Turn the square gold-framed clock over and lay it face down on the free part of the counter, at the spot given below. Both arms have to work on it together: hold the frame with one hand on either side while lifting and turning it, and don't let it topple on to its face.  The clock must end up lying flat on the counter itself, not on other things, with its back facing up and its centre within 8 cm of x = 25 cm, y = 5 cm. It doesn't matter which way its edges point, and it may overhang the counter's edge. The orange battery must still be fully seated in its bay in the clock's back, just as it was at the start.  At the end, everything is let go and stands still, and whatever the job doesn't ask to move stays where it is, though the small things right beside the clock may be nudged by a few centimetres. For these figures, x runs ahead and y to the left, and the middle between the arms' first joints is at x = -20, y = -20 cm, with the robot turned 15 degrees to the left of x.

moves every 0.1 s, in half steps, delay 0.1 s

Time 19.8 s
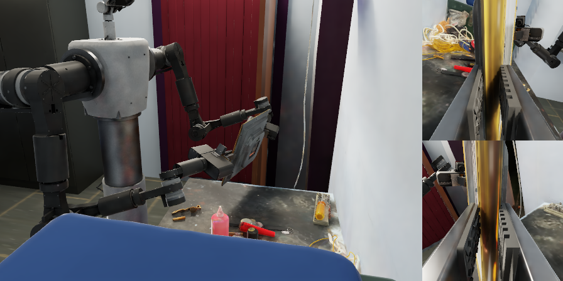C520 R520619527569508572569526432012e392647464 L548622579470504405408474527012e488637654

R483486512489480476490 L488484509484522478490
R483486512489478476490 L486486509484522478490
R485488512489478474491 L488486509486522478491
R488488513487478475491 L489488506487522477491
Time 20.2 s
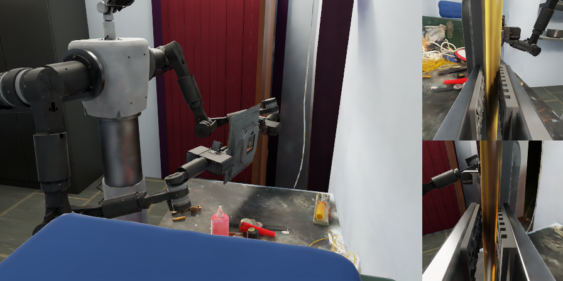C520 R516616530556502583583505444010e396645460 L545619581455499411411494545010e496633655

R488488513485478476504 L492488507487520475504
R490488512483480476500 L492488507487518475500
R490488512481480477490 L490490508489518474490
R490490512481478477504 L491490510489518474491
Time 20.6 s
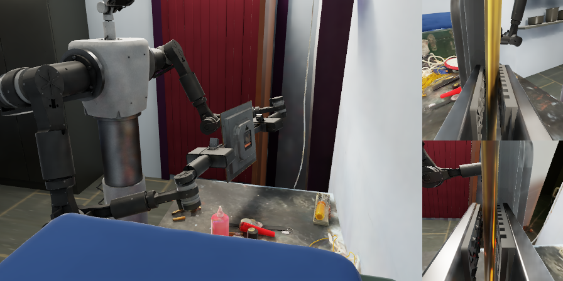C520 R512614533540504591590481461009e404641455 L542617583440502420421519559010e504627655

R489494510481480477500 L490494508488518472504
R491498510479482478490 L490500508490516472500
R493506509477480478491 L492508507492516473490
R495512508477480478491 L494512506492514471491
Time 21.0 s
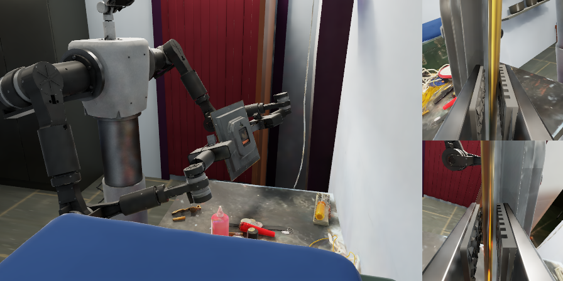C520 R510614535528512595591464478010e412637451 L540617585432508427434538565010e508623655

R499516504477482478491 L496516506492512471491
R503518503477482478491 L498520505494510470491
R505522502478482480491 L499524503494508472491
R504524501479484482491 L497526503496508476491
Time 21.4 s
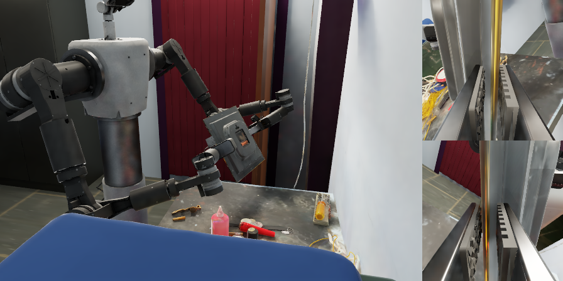C520 R509619536517526595585448499010e420632448 L539621586429520432451555568011e510621655

R503516501487490488491 L497518503496506484491
R503516501490492489491e513494506 L498518501497502486491
R503524501487492488491 L498526501498502482491
R503524503487492488491 L497528503498504484491
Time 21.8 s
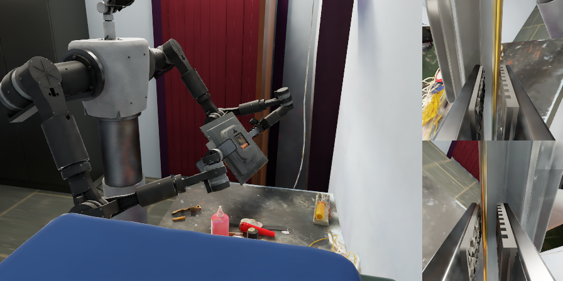C520 R510624535512535593579440513010e424629447 L539625586431528434462563567011e510622656

R503520501488492491491 L497522503498504488491
R503520501490494491491 L496522501497502486491
R503524501489494487491 L496526501496500484491
R501526502487492488491 L497528503496502484491
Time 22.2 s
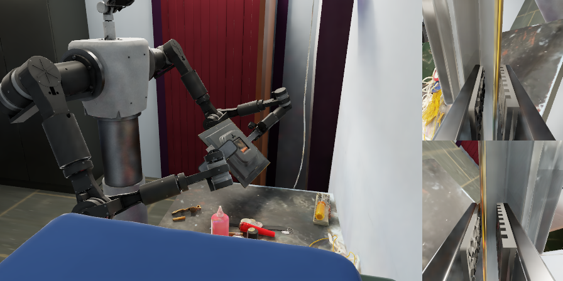C520 R510630535510544589573435524010e427627446 L539631587434536434472570566011e508624658

R503524501488492490491 L497528503499502485491
R503524501488494490491 L496528501499500485491e483514500
R503524503489494487491 L496528501496500484491e480516499
R503526501489494487491 L496526501496500484491
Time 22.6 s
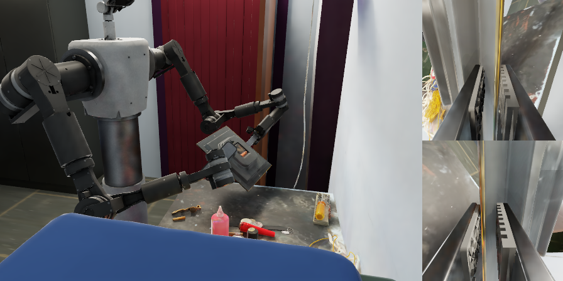C520 R511635535509550586567433532010e428626446 L539637588437542434481573565011e506626659

R503526501487494488491 L497526503496500484491
R501526502489494487491 L494526502497500486491
R503526501491494488491 L494528502497498486491
R503526501490494489491 L496528501497498486491
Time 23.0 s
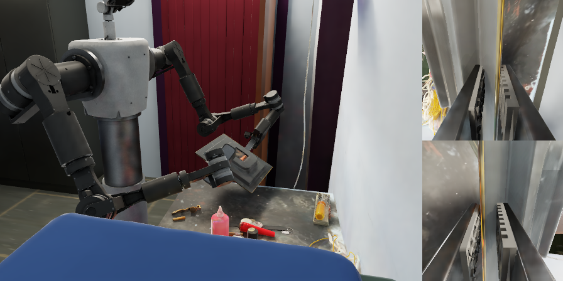C520 R512642535511557581557430542010e428625445 L539643588444548433491577563011e501630661

R503526501490494489491 L496528501497498486491
R501518502492496490491e496506508 L496522501498500490491
R501520502495498491491e493510509 L494522502498500490491
R501524504494496489491 L496524501498498488491
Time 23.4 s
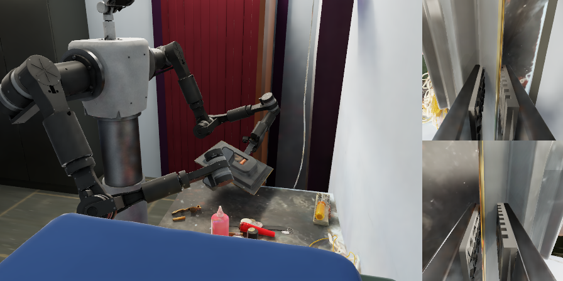C520 R512647535513562577550428548011e428626446 L539648588450552431498579561011e496633663

R501526502492496490491 L496526501496498489491
R501526502492496490491 L496528501496498489491
R501528502494496489491 L496528501498498488491
R501522502495498491491 L496522501499500492491
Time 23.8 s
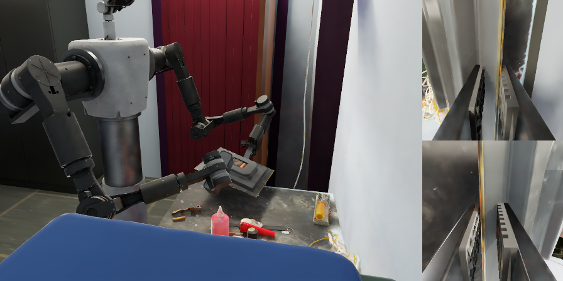C520 R513653535516565574544428554011e426627446 L538654589456555429505580560011e492636665

R498522501495498491491 L496522501497500492491
R499526503494498489491 L498526501497500491491
R499528503494498489491 L496528501497500491491e485508529
R499526503495498491491 L496526501497498491491e485508535
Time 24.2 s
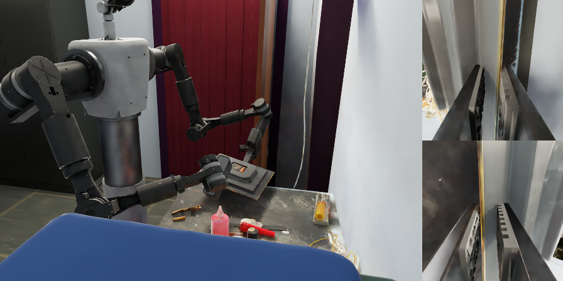C520 R513657535520567572539427557011e424628446 L539659589459556428510581558011e489638667

R499524503495500491491 L498526505498500490491
R497522503497500491491 L497524503499500492491
R496518501497498492491 L498518501498500494491
R498518501496498495491 L497516499498500494491e493502528
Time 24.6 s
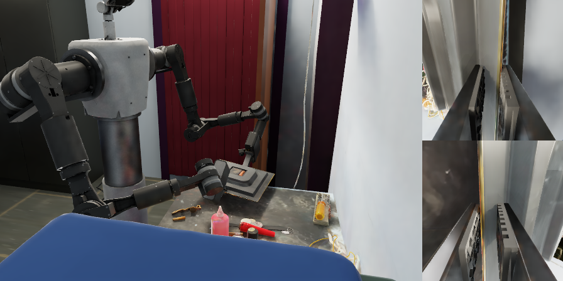C520 R513663535524568569534427560011e421630446 L538664589464558427516581556011e486640672

R499516503497498492491 L498516501498498494491e496500536
R499514503497500492490 L498518505498500494491
R499514503498500494491 L497516503498500494491
R499512503498498494491 L498512501
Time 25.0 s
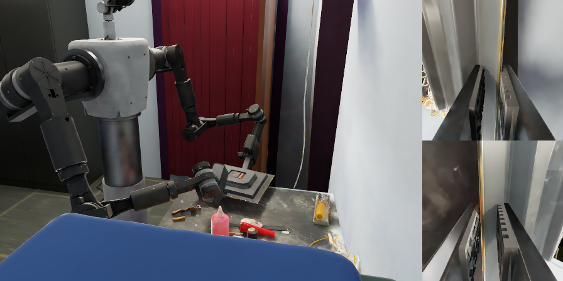C520 R513666535527568568530427561011e419631446 L539667589467558425520581555011e485640676

R498510501 L497512499499500496491e505496530
R498510501499500496491 L499510498e507494536
R501508502e493508509 L498512505
R499506503 L499508503
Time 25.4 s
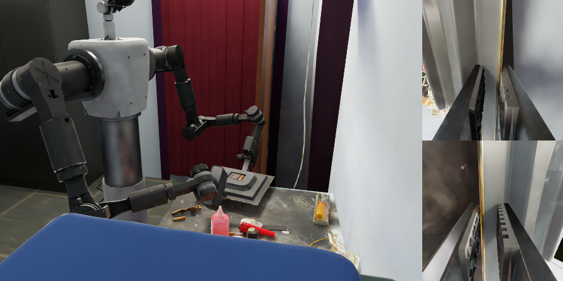C520 R513668535529568567528427562011e417632446 L539669589469558425522581554011e485640681

R499506503 L500508500
R501506502 L500508500e509492524
R501506502 L500506500e512490532
R501504502 L498508505
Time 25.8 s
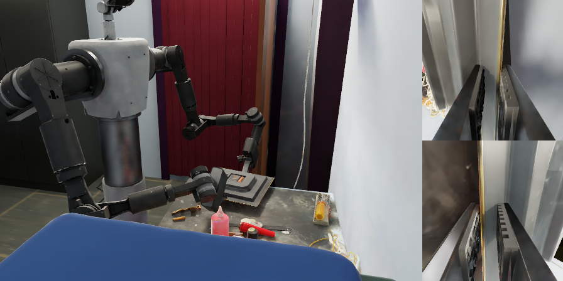C520 R513670535529568567528427562011e417633447 L539671589469558425522581554011e485639683

R501504502 L499506503
L500504500
R498502501 L499504498e509492520
R500504500 L499504498e511490524
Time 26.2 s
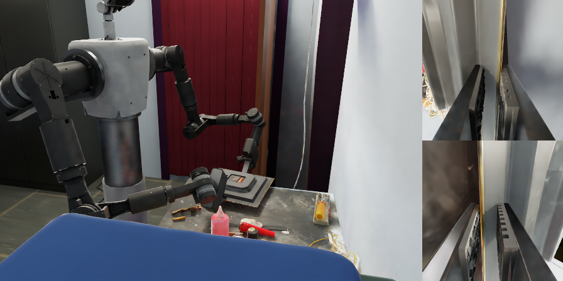C520 R513670535529568567528427562011e416633447 L539671589469558425522581554011e486638685

R501504502 L499508504
R501502502 L499506503
R501504502 L498504501
R501504502 L500504500e508492516
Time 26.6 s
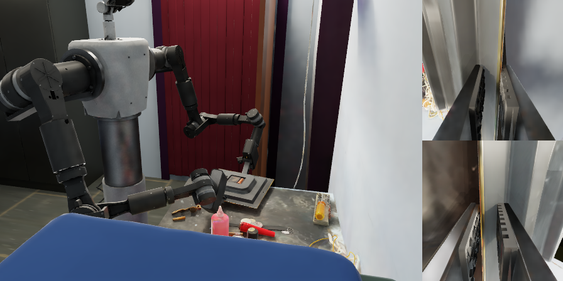C520 R513671535529568567528427562011e416633447 L539672589469558425522581554011e487637688

R501504502 L500506500e509490520
R499504503e504494492 L499508503
Re505494490
hold
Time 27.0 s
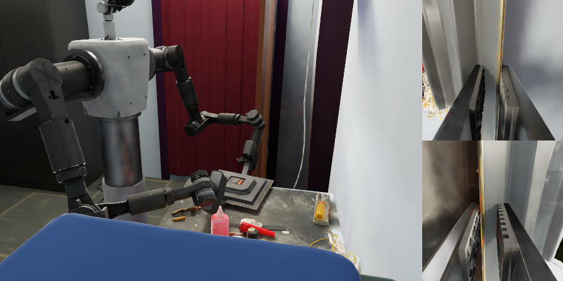C520 R513673535529568567529427562011e416633447 L538673589468558425522581554011e488636690

hold
hold
hold
R500498500499498498515 L500500500499500498516
R500498500499498498515 L500498500499500498516
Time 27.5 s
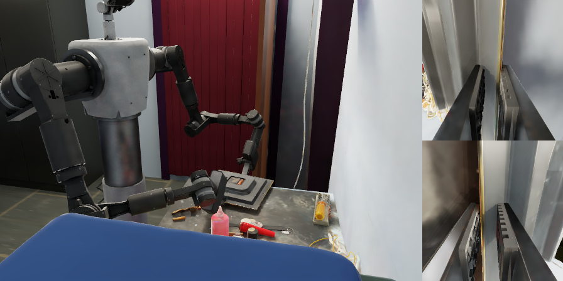C520 R513673535529568567528427562018e416633447 L539673589469558425522581554018e488636690

R501500502500500500507 L499500498500500500507
hold
hold
hold
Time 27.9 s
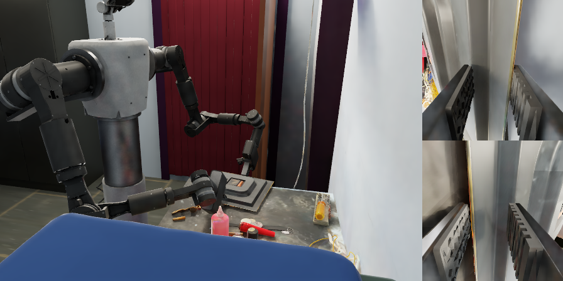C520 R513673535529568567528427562026e416633446 L538673589469558425522581554026e488636690

R496492489 L504492511
R491486480 L507486521
R487476464 L515476535
R484468455 L520466544
R485452452 L523450545
